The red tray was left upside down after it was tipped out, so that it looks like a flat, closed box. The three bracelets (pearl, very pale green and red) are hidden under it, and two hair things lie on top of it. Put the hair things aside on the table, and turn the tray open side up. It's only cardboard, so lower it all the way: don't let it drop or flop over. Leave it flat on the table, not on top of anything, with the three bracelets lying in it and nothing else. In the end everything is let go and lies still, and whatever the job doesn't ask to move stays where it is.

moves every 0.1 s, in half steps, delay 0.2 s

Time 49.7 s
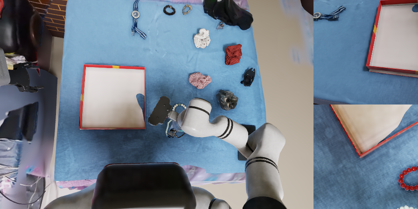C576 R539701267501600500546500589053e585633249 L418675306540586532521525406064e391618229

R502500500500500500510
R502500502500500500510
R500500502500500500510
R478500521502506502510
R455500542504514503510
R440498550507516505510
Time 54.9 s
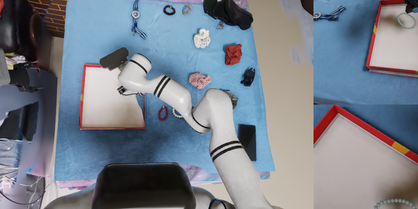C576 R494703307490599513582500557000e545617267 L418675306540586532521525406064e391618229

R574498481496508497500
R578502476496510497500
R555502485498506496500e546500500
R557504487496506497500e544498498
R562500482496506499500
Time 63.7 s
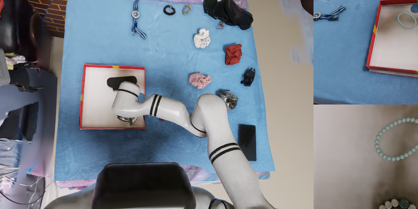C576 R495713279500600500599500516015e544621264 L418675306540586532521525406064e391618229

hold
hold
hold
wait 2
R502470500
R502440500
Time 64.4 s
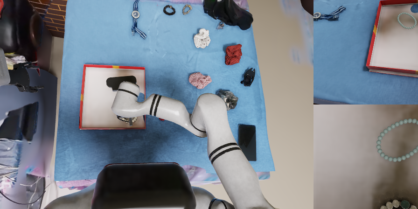C576 R495713280500600500599500516014e544621265 L418675306540586532521525406064e391618229

R527444507500510500510
R556460509500518500510
R564472510500518498507
R564486510500520500516
R569496507500522500515e569498501
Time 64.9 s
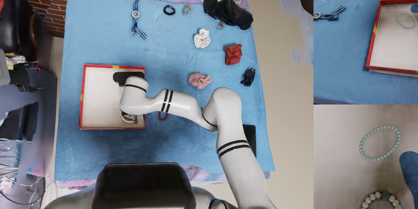C576 R501702280500600500600500508023e552618268 L418675306540586532521525406064e391618229

R580502510500524498509e572500497
R549500508500514500500
R549502506500514500516
R561500506500520500515
R578502510500524498509
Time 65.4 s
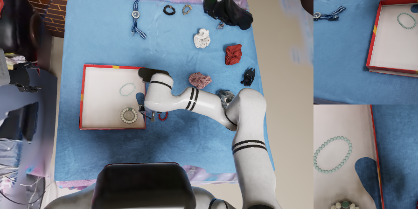C576 R516701282500600500600500491041e566618268 L418675306540586532521525406064e391618229

R551502506500516500500
R535522504500510500508
R527536503500508500508
R531538502500510498505
R522532501500508500500
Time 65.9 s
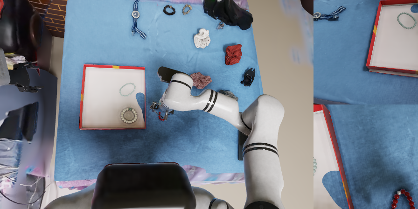C576 R528704283500600500597501477057e577619265 L418675306540586532521525406064e391618229

R516520500
R508518499
R502520500
R500520498
R500516498
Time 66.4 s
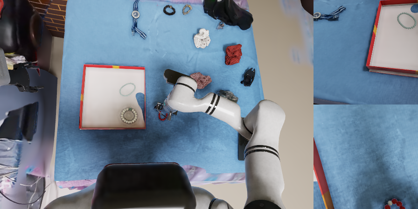C576 R532710284500600500596500473060e579622262 L418675306540586532521525406064e391618229

R502516498
R500516498e497516490
R500516498
R500510496
R500504498
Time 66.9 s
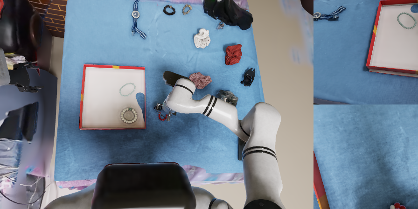C576 R532714284500600500596500473060e579624261 L418675306540586532521525406064e391618229

hold
hold
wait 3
R500502498500500500480
R500502498500500500480
R504502498500500500487
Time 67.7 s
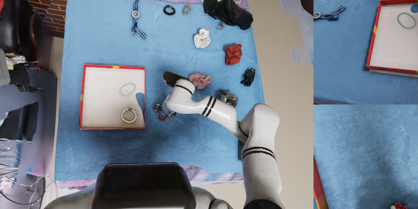C576 R532715284500600500596500473057e578625260 L418675306540586532521525406064e391618229

R504498500
R502496500
hold
hold
R502500500500500498484
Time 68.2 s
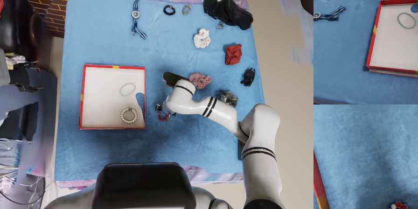C576 R532715283499600500596501473041e579625260 L418675306540586532521525406064e391618229

R502500500500500498484
R500502500500500500475
R500504500500500500483
R500504500500500500480
R500504500500500500484
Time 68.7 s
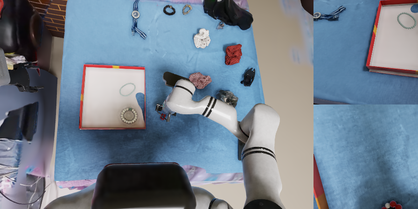C576 R532715283500600500596500473018e579625260 L418675306540586532521525406064e391618229

R500482500500500500485
R500460500500500500485
R495442505
R491438507
R487444506
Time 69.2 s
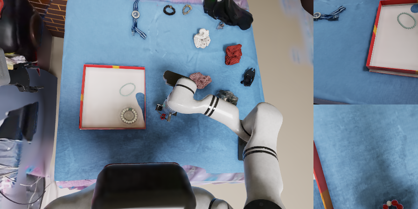C576 R532710283500600500596500473016e579623261 L418675306540586532521525406064e391618229

R489454505
R492474503
R498492502
hold
hold
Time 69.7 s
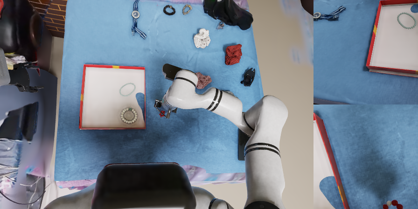C576 R529699284500600500596501473016e578618265 L418675306540586532521525406064e391618229

hold
R474498505
R449498510502500504490
R429498511505500505490
R425500511505500505490
R427498509505498505490
R429498511505498505490
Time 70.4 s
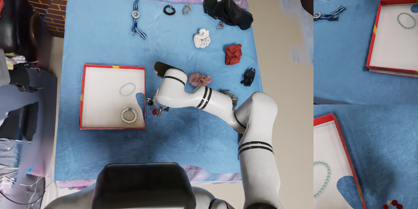C576 R520699286498600502596502472016e570618267 L418675306540586532521525406064e391618229

R427500511505498505490
R427500509503500506490
R427498509503500506490
R427498511504498503490
R429498509504498503490
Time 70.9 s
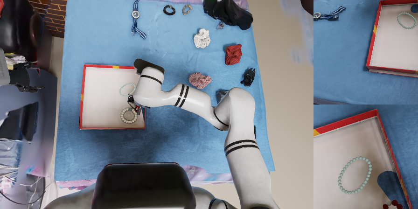C576 R504699289494600505596507473016e558618268 L418675306540586532521525406064e391618229

R427500509505498505490
R427502509505500505490
R429504509505500505490
R446522505
R464536502
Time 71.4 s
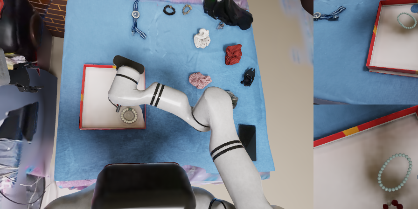C576 R484699292490599510595512472015e542615267 L418675306540586532521525406064e391618229

R476538499
R478530499e475494491
R484522498e483490496
R488516500
R494516499
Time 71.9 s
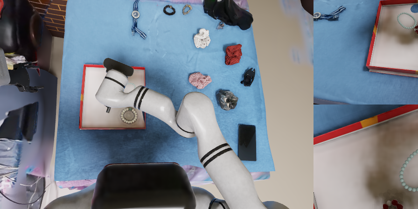C576 R477706293489599510595513473015e533615264 L418675306540586532521525406064e391618229

R496516499
R496516499
R494516499
R494516499
R494512497e496494500
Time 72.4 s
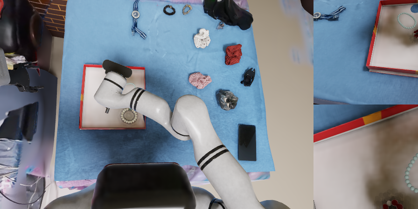C576 R476710294489599511595513473015e530615262 L418675306540586532521525406064e391618229

R496506497500498502531e503492506
R496498502502500502531
R500498504502500500524
R500500500500500500507
hold
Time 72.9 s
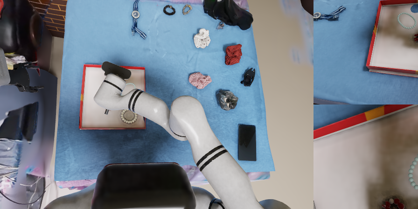C576 R475712293489599511595514474041e528615262 L418675306540586532521525406064e391618229

hold
hold
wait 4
R500470500
R500438500
R527416507
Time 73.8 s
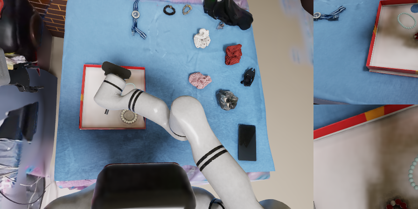C576 R475711293489599511595514473045e530614263 L418675306540586532521525406064e391618229

R547406506
R582420510502500498506
R598434510502500500506
R608440509500502500507
R606440507500502500505
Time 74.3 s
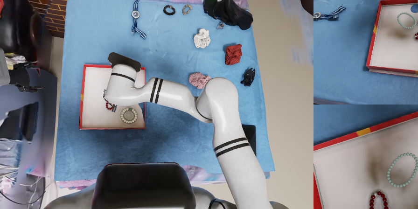C576 R485691292488599511596514475049e545605271 L418675306540586532521525406064e391618229

R603440505500502498507
R605442505502502498505
R603442505502502500506
R603444503
R585454503
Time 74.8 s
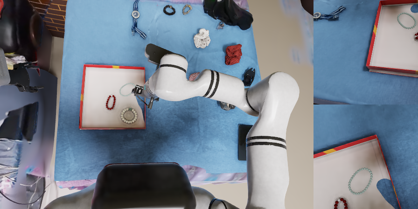C576 R511675292488599511596515475058e571598273 L418675306540586532521525406064e391618229

R567466502
R534482500
R514496500
hold
hold
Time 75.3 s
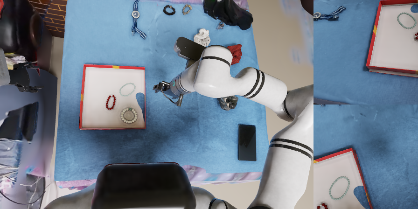C576 R526667293488599511595514474061e585592269 L418675306540586532521525406064e391618229

hold
hold
hold
hold
hold
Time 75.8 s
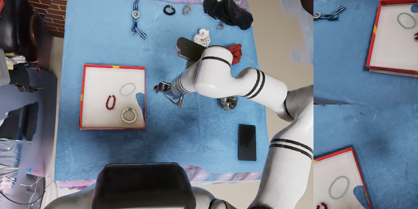C576 R527667292488599511595514474061e586592269 L418675306540586532521525406064e391618229

hold
hold
hold
hold
hold
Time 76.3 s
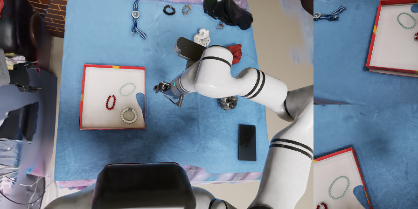C576 R527667292488599511595514474061e586592269 L418675306540586532521525406064e391618229

hold
hold
hold
hold
hold
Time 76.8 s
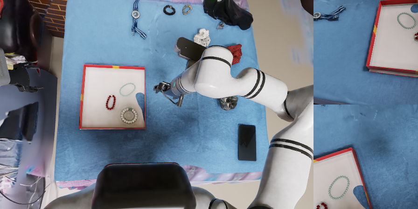C576 R527667292488599511595514474061e586592269 L418675306540586532521525406064e391618229

done
